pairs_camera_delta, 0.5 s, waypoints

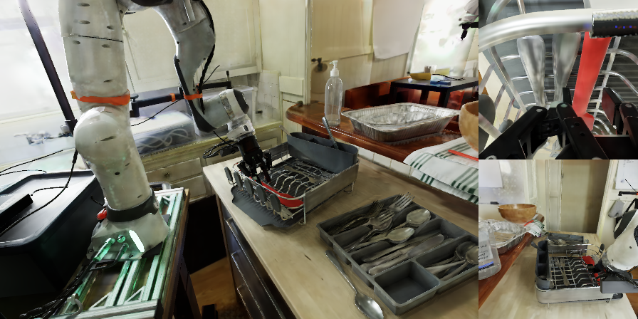R 87 76 826, 39 92 -10, 85 -31 43, 33. Camera 507, -11 -90 -43

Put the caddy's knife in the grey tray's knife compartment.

position x=+11 y=-78 z=-26 rotation rx=+0.2 ry=+0.1 rz=-0.1 grip=+7
